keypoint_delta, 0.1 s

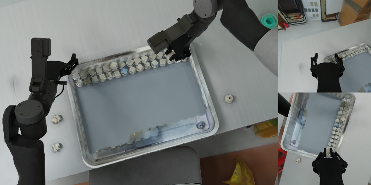R 96 1004 346, -32 92 -21, -56 -1 83, 16. L -225 933 319, 7 60 80, 100 1 -9, 72. Camera 1134, 0 98 22, 100 0 0

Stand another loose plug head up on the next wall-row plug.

R487510498463489513486490491
